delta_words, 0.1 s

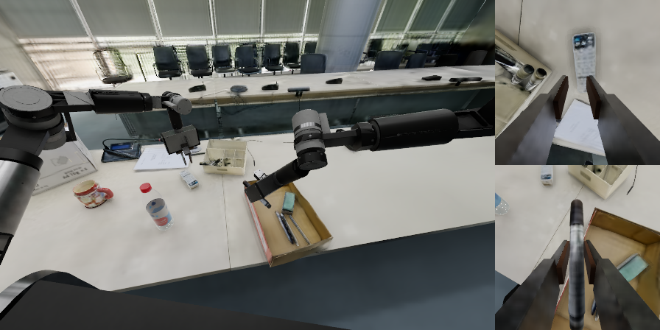R 27 449 395, -34 82 46, 80 0 60, 16. L -287 504 631, 0 100 0, -83 0 -56, 22. Base. Head 7 40. Camera 627, 0 64 77, 100 0 0

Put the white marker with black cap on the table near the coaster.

R tipaway 0 close 16 L left 5 down 10 near 3 ccw 2 open 14 B500500500
